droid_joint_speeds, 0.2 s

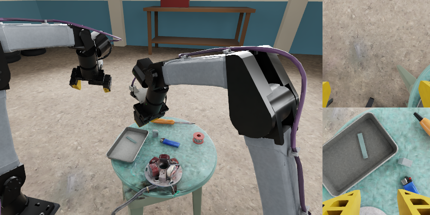R joints 49 117 99 -47 1 0, 322 45 131, 29 32 -90, 76 -65 1, 35. L joints -14 104 97 -65 -21 -26, 407 293 197, 36 27 -89, 30 -94 -17, 92. Camera -172 -115 513, 83 18 -53, 21 -98 0

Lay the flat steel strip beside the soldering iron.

[0.06, 0.58, 0.25, 0.32, -0.17, -0.34, 0.63, -0.01, 0.01, 0.01, 0.00, -0.01, -0.01, 0.00]
